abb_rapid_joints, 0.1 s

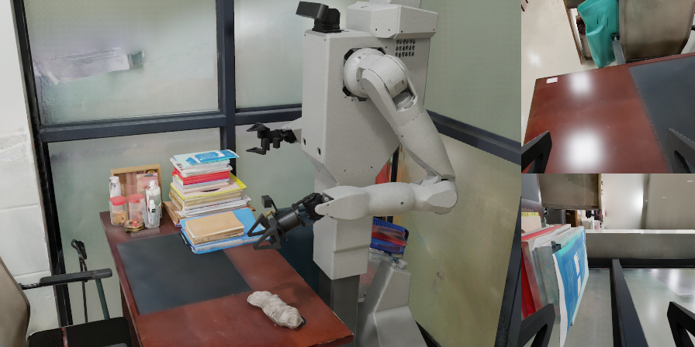R joints 59 -11 -45 107 68 47 -33, 181 -548 317, 98 21 1, -1 0 100, 89. L joints -32 10 4 -124 4 28 7, 437 253 257, 89 -11 -43, -15 -99 -6, 89. Camera 917 1640 1004, -32 -88 -34, -94 34 0
T_ROB_R: MoveAbsJ [58.7,-11.5,-44.9,107.2,68.1,47.2,-32.8], vmax, fine, tool0;
T_ROB_R: g_MoveTo 89.5;
T_ROB_L: MoveAbsJ [-31.7,10.4,4.0,-124.3,4.2,28.0,7.2], vmax, fine, tool0;
T_ROB_L: g_MoveTo 89.1;

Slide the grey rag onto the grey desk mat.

T_ROB_R: MoveAbsJ [59.0,-11.8,-45.2,107.4,67.5,47.4,-32.1], vmax, fine, tool0;
T_ROB_R: g_MoveTo 89.8;
T_ROB_L: MoveAbsJ [-32.3,17.5,4.3,-122.9,3.2,30.6,12.6], vmax, fine, tool0;
